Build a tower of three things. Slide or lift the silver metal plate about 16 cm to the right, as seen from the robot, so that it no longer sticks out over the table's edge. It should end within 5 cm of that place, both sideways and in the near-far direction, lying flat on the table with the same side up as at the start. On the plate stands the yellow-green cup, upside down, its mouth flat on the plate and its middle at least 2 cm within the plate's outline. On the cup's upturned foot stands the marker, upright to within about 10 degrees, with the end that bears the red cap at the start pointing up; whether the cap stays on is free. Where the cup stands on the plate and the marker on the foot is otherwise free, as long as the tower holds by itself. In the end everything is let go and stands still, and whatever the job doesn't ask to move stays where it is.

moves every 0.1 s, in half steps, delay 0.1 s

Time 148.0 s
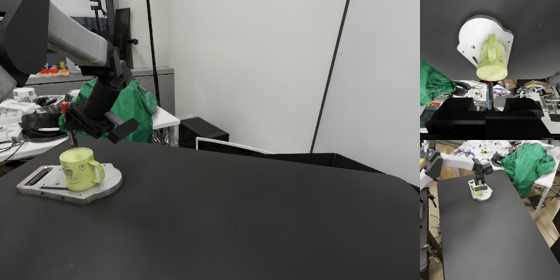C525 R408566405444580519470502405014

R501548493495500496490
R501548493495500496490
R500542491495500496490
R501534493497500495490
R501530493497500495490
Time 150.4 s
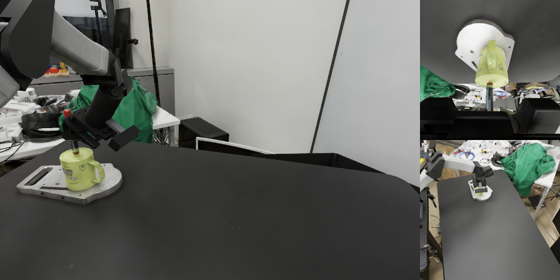C525 R408571405445581519470501405052

R546480484500500500516
R558472480
R566468476
R551466477
R538462477
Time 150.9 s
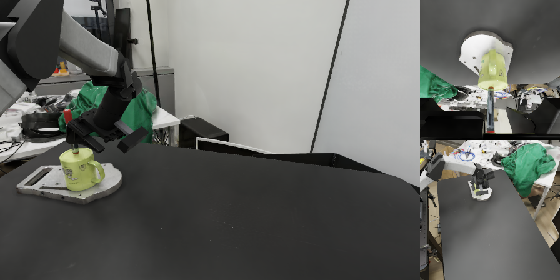C525 R416572404445582519469501405074

R527458479
R524454480
R523452483504496503500
R527448488
R528446489505498504500
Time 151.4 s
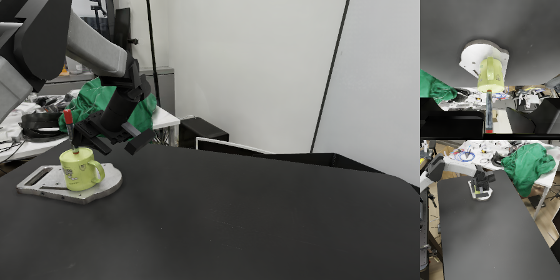C525 R420572401445582517470499405074

R527444490506498503500
R525442491506498503500
R519440497508498502500
R512440498508498502500
R510440501511498503500
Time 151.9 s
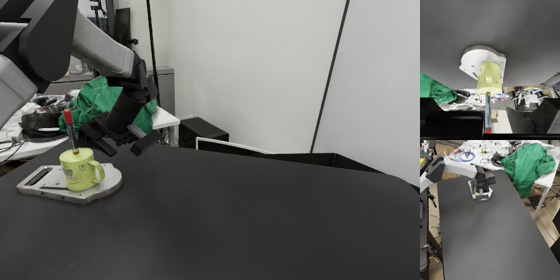C525 R423572399445582515469497405074

R509440504511498503500
R509440504511498503500
R507440505511498503500
R507444505511500503500
R506450506510500501500
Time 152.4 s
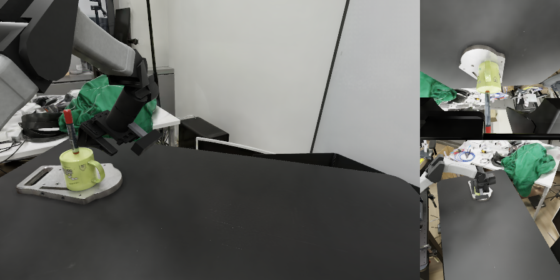C525 R424570399444582515470497405074

R500466504507500501500
R499488503
R497506499
R498514496
R499514498
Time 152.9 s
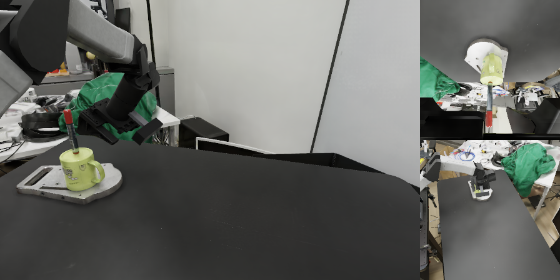C525 R425563400444580520470502405074

R499514498
R499514498
R499512498
R499512498
R499512498
R499512498
R499512498
R499512498
R499512498
R499512498
R499512498
R502510499
R502510499
R502508499
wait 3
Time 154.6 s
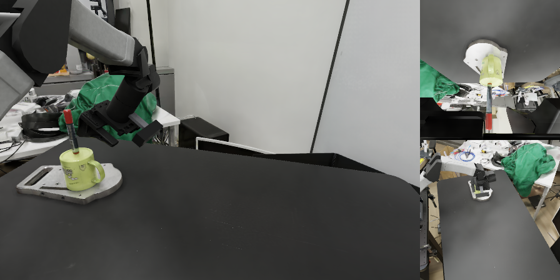C525 R425564399444581519470501405074

hold
hold
hold
hold
hold
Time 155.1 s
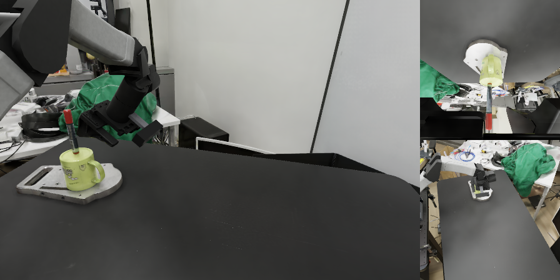C525 R425564399444581519470501405074

hold
hold
hold
hold
hold
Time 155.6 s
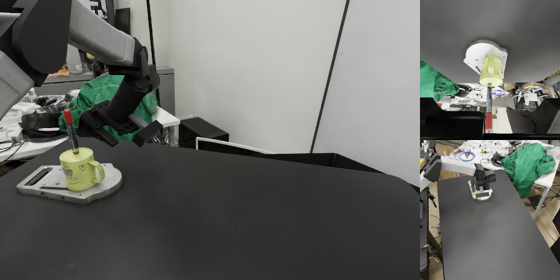C525 R425564399444581519470501405074

done
